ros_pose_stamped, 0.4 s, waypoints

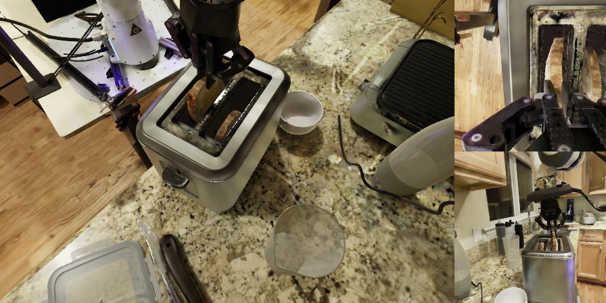R 473 -47 227, -12 -4 -99, 94 32 -13, 13. Camera 727 -213 549, -36 29 -89, 63 77 0
pose: {position: {x: 0.4727, y: -0.0471, z: 0.2273}, orientation: {x: -0.580, y: -0.812, z: 0.052, w: 0.035}}
gripper: {position: 0.0129}

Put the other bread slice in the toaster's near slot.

pose: {position: {x: 0.4738, y: -0.0478, z: 0.2146}, orientation: {x: -0.581, y: -0.812, z: 0.052, w: 0.034}}
gripper: {position: 0.0124}
